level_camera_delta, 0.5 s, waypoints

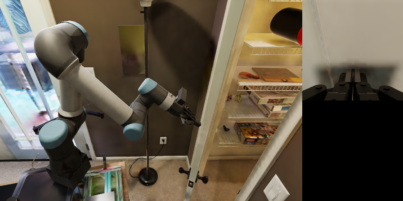R 207 525 568, 80 57 -18, -22 1 -97, 1. Camera 1799, 0 58 82, 100 0 0

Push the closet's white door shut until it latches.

R531501486500496500499
